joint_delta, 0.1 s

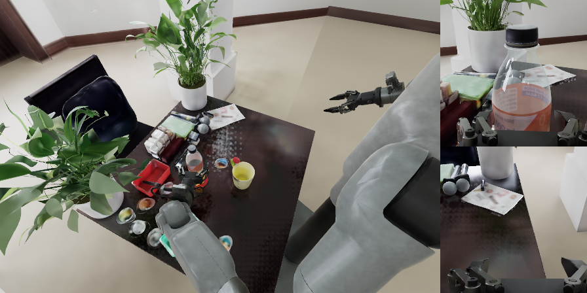R joints 43 -63 -106 137 41 -20 -18, 286 -341 236, 77 20 -60, 25 -97 -1, 89. L joints 62 -43 -17 -81 -31 -5 44, 501 236 138, 61 -73 -31, -77 -64 0, 76. Camera 84 484 848, 45 -41 -79, -68 -74 0

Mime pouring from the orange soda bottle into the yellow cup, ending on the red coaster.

L500503498500498501502502
